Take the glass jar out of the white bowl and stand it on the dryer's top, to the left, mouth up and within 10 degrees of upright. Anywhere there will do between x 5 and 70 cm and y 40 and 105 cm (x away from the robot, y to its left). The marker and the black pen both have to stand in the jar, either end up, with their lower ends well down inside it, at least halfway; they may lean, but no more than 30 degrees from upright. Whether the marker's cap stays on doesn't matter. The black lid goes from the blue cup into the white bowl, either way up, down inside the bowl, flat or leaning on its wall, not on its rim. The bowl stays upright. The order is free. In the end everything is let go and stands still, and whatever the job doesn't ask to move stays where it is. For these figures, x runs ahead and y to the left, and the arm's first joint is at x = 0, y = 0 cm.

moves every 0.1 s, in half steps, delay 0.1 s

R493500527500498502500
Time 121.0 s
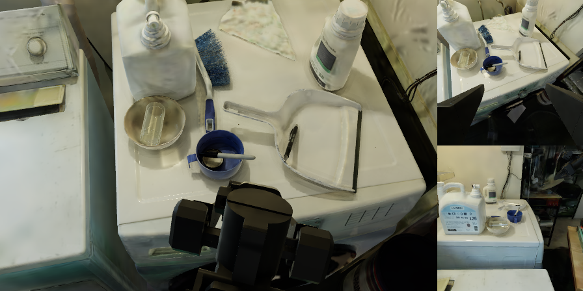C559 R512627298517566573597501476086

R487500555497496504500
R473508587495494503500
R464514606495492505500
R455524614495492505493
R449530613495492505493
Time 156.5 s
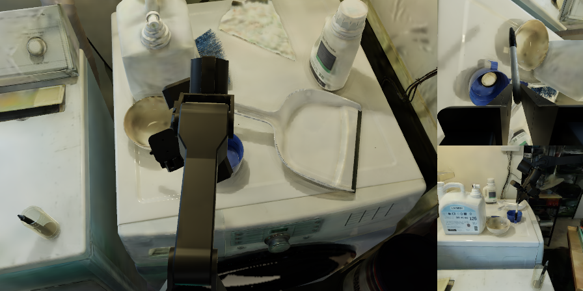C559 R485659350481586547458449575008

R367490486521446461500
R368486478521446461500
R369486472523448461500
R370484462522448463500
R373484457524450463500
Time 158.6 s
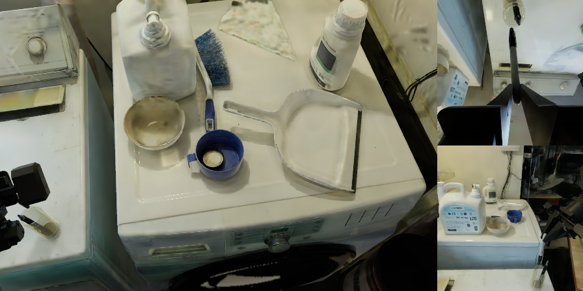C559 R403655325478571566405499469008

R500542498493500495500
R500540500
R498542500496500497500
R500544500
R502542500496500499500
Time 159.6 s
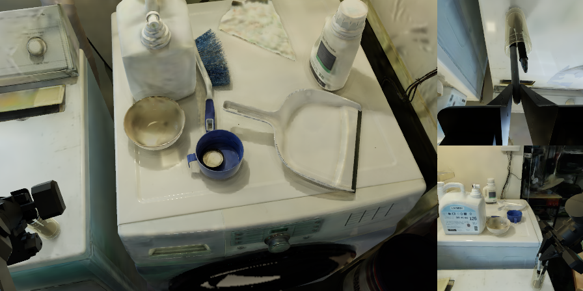C559 R404675325481577562405501469008

R500506498498500500514
R500500500500500500510
hold
hold
hold
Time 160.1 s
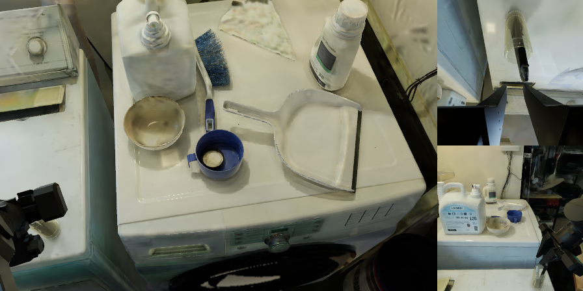C559 R404677325481577561405501469022

hold
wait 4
R502474490
R505448481
R523426484494516509506
R538416490491530519506
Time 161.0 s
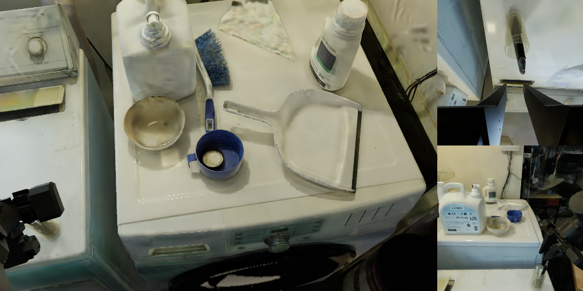C559 R405670322482577561404501470023

R561448514484554534506
R571482536481568543500
R575504547478576547500
R575508547478574545500
R576508543482576546506
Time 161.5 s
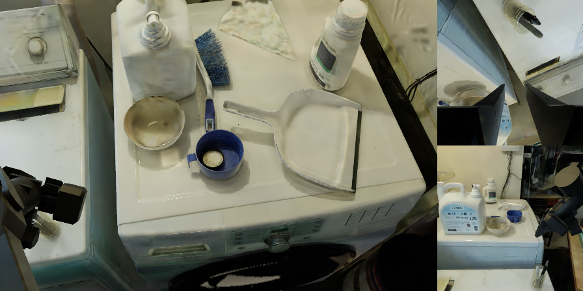C559 R421662329490581557408471525028

R577510539482576546506
R577508535485576544500
R580506533485578542500
R580506530485580542500
R581506528487580542500
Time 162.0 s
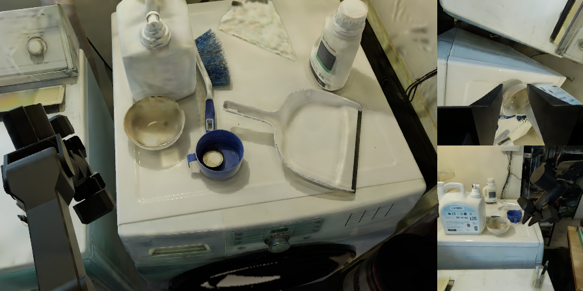C559 R441665337497586551460452578033

R581508526489580541505
R582508522489580541505
R582506518489580539505
R583506516491582539500
R583506512492582537500
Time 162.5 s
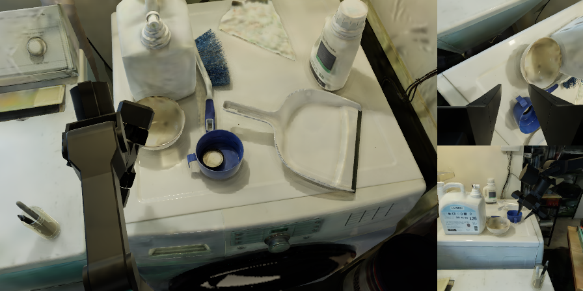C559 R462667341501590543537460584037

R582506509492582537500
R582506506492582537505
R583506504494584536505
R589510503494582534505
R596512506495580532500
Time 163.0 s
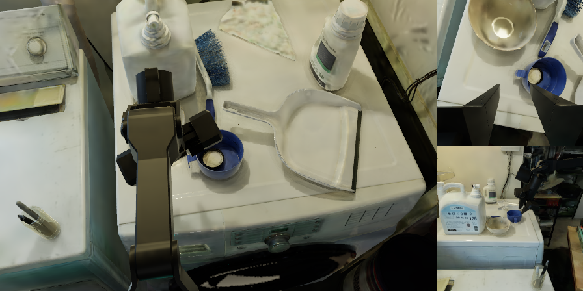C559 R481669343504594535592483535041

R591518511496556522500
R585526516498530512500
R560522516499510504500
R540516513
R517506507
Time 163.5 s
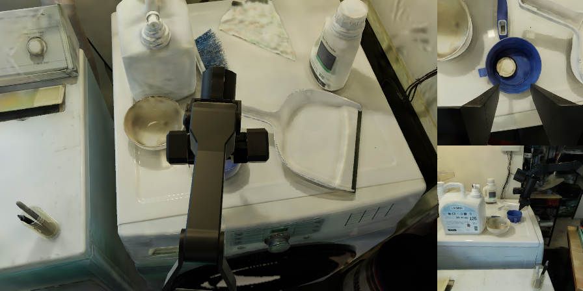C559 R500674345503595531600496500043

R506502503
hold
hold
hold
hold
R500516510500496500489
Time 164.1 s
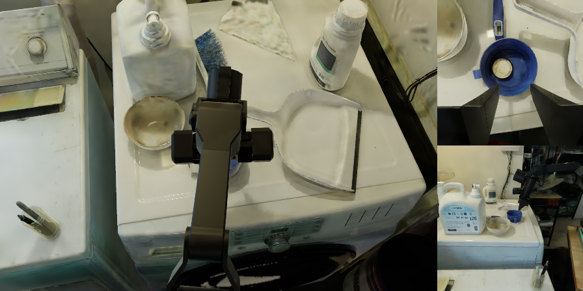C559 R502674346503595531600496500043

R500532522502492498489
R502542527502490498483
R502544527502490498495
R502540523500492500488
R501536518
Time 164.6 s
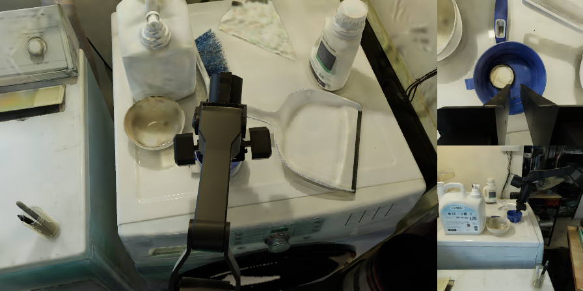C559 R502683351502594533600496507017

R500534514
R500534512
R503530509
R501526506
R501516504500500498486
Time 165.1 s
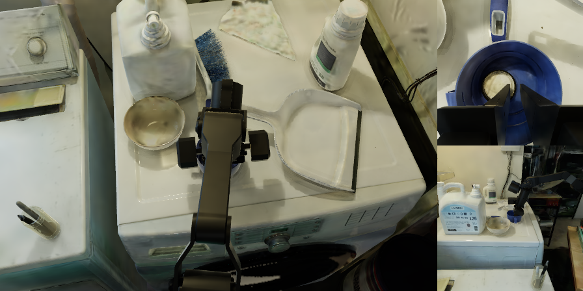C559 R502691354501595532600496509014

R500506502500498500486
hold
hold
hold
hold
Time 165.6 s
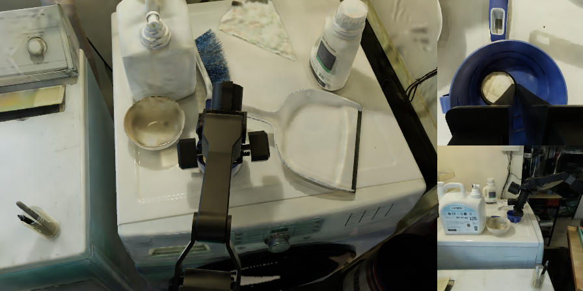C559 R502692354501595533600496509001

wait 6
R504474503504500499499
R505446505511500498499
R509420508516502499499
R509406508518500499499
R463422518522498502499
R414440528526494504499
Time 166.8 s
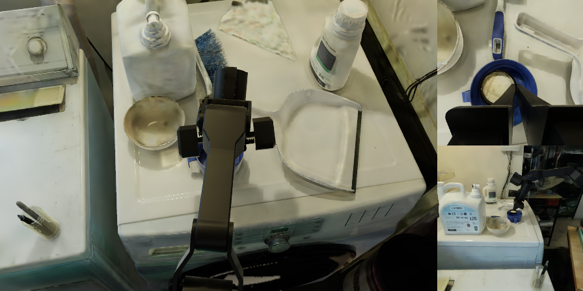C559 R504679356502591541600494508001

R377470530525492508499
R374484526523492510499
R392488518518494511499
R405490511514494511499
R434490505511496508499
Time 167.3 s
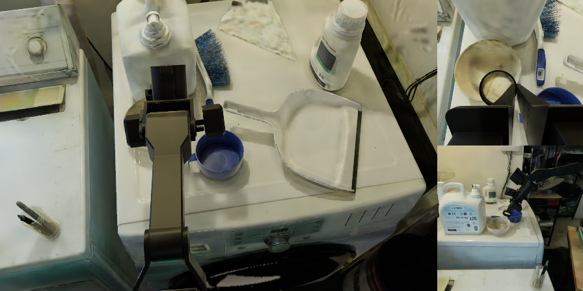C559 R478671363493581558599498513001

R453494502507498505499
R478498500
R494500499
R500500500
hold
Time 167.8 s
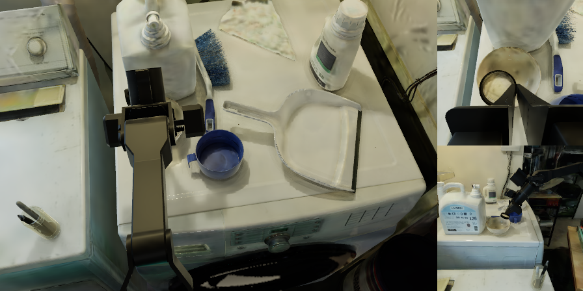C559 R468670363489577562599502515001

hold
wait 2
R498520514
R493538527
R492550537
R491552541
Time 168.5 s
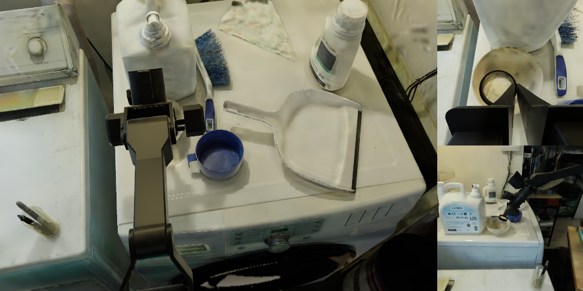C559 R467673366489577563599502515001

R494542534
R494534523
R497526516
R498520514
R498518512
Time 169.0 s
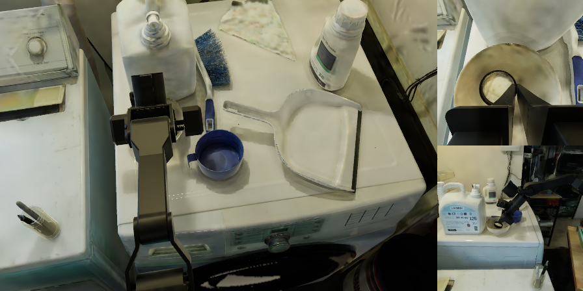C559 R466684373489578562599502515001

R498520510
R499514504500498500516
R500504502500498500516
R498498500500500500514
hold
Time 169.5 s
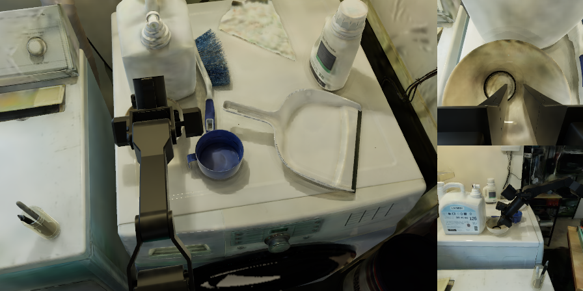C559 R466688374489577562599501515019

hold
hold
hold
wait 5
R501478492
R503454482
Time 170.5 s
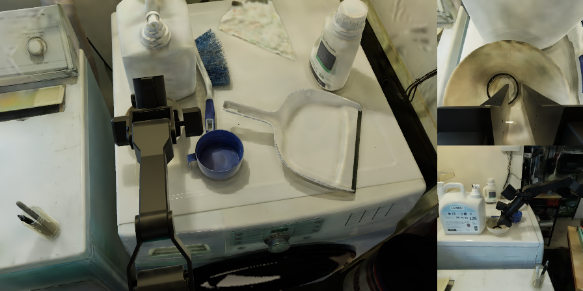C559 R466687374489577562599501515017

R505424468500500500521
R507410457500500500521
R508418453500500500526
R508428455500500500512
R506452464500500500515
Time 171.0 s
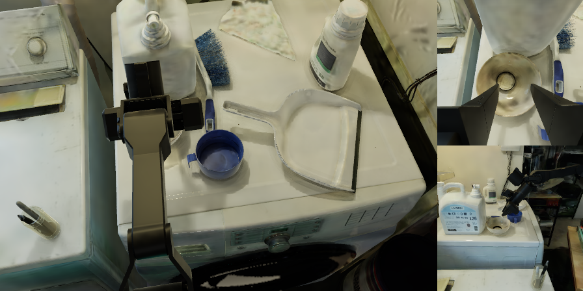C559 R467668366489577563599501515050

R504466474
R502484486
R503496496
hold
hold
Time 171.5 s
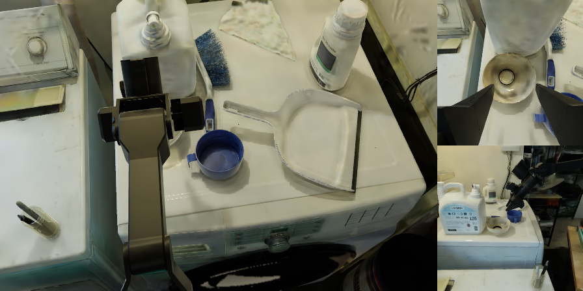C559 R467662362489577563599501515058

hold
hold
hold
hold
hold
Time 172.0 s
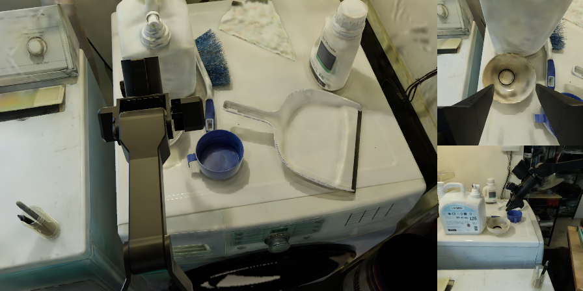C559 R468662362489577563599501515058

hold
hold
hold
hold
hold
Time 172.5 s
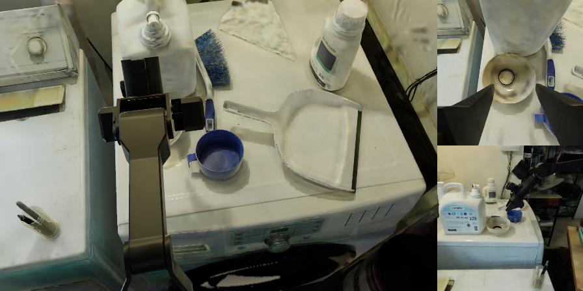C559 R468662362489577563599501515058

done
